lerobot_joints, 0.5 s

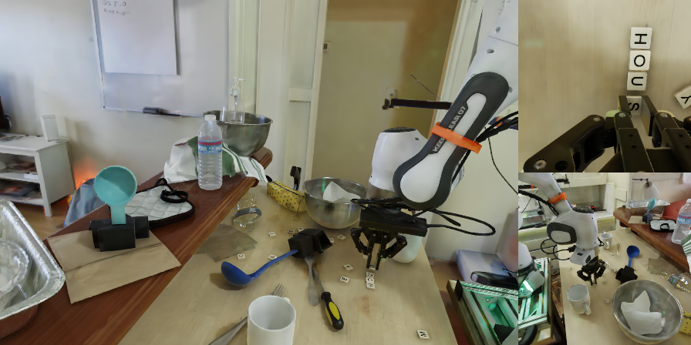R joints -9 -5 -20 -165 -4 161 63, 311 -163 27, 1 0 -100, 100 2 1, 17. Camera 416 598 514, 24 -91 -34, -96 -27 4
{"j1.pos": -9.3, "j2.pos": -4.6, "j3.pos": -19.7, "j4.pos": -165.1, "j5.pos": -4.0, "j6.pos": 161.4, "j7.pos": 63.4, "grip.pos": 20}

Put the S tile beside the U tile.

{"j1.pos": -8.4, "j2.pos": -3.4, "j3.pos": -20.4, "j4.pos": -163.7, "j5.pos": -3.3, "j6.pos": 160.7, "j7.pos": 63.1, "grip.pos": 9}
